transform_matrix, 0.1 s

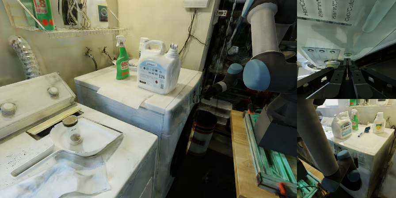R 368 -235 28, 62 74 -25, -16 -19 -97, 1. Camera 331 713 484, 36 -79 -49, -90 -43 3
matrix: 0.768 -0.159 0.620 0.368 -0.640 -0.188 0.745 -0.235 -0.002 -0.969 -0.247 0.028; gripper: 0.001

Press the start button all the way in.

matrix: 0.769 -0.161 0.619 0.327 -0.639 -0.201 0.743 -0.251 0.005 -0.966 -0.257 0.045; gripper: 0.041
